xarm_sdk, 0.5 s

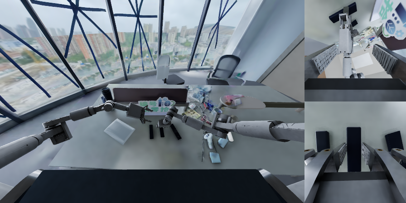R 502 -94 50, 34 5 -94, 5 -100 -3, 36. L 482 1 251, 8 -85 -52, 93 -12 34, 78. Base. Camera 58 -2 811, 73 0 -68, 0 -100 0
right.set_servo_cartesian([502.0, -94.4, 50.3, -177.9, -20.2, 2.3])
right.set_gripper_position(376)
left.set_servo_cartesian([482.4, 0.8, 250.8, 146.9, 51.7, 55.6])
left.set_gripper_position(822)
base.move(0.0, 0.0, 0.0)

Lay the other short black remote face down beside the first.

right.set_servo_cartesian([501.7, -93.7, 38.9, -179.8, -20.3, 3.6])
right.set_gripper_position(0)
left.set_servo_cartesian([483.7, 0.6, 252.1, 146.9, 51.7, 55.6])
left.set_gripper_position(850)
base.move(-0.1, -0.1, 0.0)
